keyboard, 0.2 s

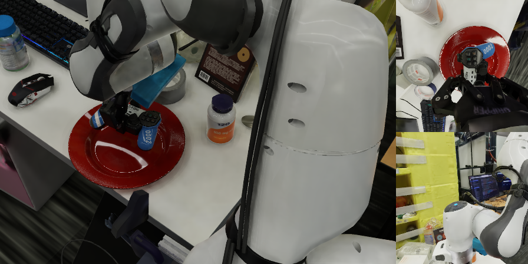R -141 796 686, 0 100 0, -48 0 -88, 58. Camera 875, 1 77 63, 100 -1 0

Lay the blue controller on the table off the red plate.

> x41
